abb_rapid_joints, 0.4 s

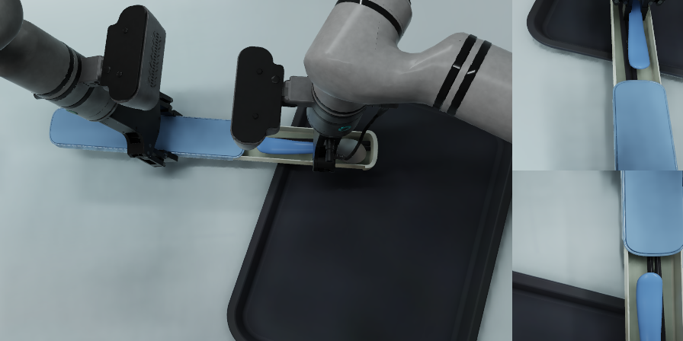R joints 78 98 -134 -57 -103 -83 153, 371 -76 67, 1 0 -100, 99 -16 1, 13. L joints -68 -88 141 31 64 73 -89, 409 115 64, -7 -42 -91, -98 17 0, 50. Camera 155 27 826, 25 -3 -97, -10 -99 0
T_ROB_R: MoveAbsJ [78.1,97.8,-134.3,-57.1,-102.6,-83.3,152.8], vmax, fine, tool0;
T_ROB_R: g_MoveTo 13.0;
T_ROB_L: MoveAbsJ [-68.2,-88.0,140.9,31.4,63.8,73.3,-88.9], vmax, fine, tool0;
T_ROB_L: g_MoveTo 50.2;

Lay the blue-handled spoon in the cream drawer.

T_ROB_R: MoveAbsJ [78.0,97.9,-134.3,-56.8,-102.6,-83.1,152.6], vmax, fine, tool0;
T_ROB_R: g_MoveTo 28.0;
T_ROB_L: MoveAbsJ [-68.2,-88.0,140.9,31.4,63.8,73.4,-88.8], vmax, fine, tool0;
T_ROB_L: g_MoveTo 7.8;
